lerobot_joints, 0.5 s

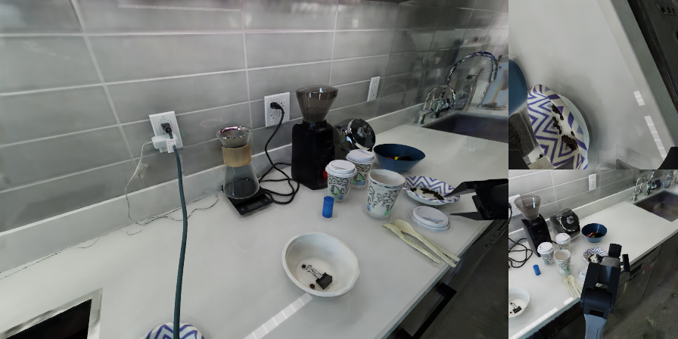R joints -23 112 76 -14 -16 72, 483 -110 36, 67 1 -74, -74 0 -67, 48. Camera 21 417 433, 88 4 -47, 0 -100 -7
{"j1.pos": -22.9, "j2.pos": 112.4, "j3.pos": 75.9, "j4.pos": -13.7, "j5.pos": -15.9, "j6.pos": 72.5, "grip.pos": 65}

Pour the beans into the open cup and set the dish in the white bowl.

{"j1.pos": -21.7, "j2.pos": 116.2, "j3.pos": 78.5, "j4.pos": -10.0, "j5.pos": -14.9, "j6.pos": 72.9, "grip.pos": 45}
